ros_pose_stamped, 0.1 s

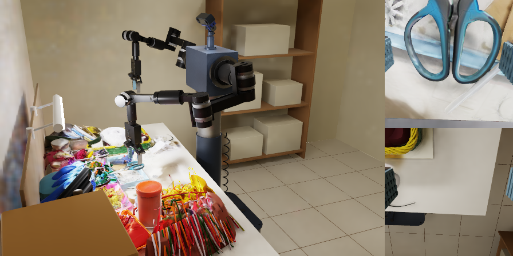R 379 -424 285, 4 1 -100, 4 -100 0, 84. L 533 153 64, -1 0 -100, 31 -95 -1, 84. Base. Camera 880 1854 872, -34 -87 -34, -93 36 0
right_pose: {position: {x: 0.3793, y: -0.4236, z: 0.2850}, orientation: {x: -1.000, y: -0.018, z: -0.018, w: 0.002}}
right_gripper: {position: 0.0844}
left_pose: {position: {x: 0.5328, y: 0.1530, z: 0.0641}, orientation: {x: -0.988, y: -0.157, z: 0.005, w: 0.002}}
left_gripper: {position: 0.0844}
base: {forward: 0.0000, left: 0.0000, turn_left: 0.000}

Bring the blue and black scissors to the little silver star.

right_pose: {position: {x: 0.3792, y: -0.4238, z: 0.2851}, orientation: {x: -1.000, y: -0.018, z: -0.018, w: 0.003}}
left_pose: {position: {x: 0.5328, y: 0.1516, z: 0.0641}, orientation: {x: -0.988, y: -0.156, z: 0.004, w: 0.002}}
left_gripper: {position: 0.0643}
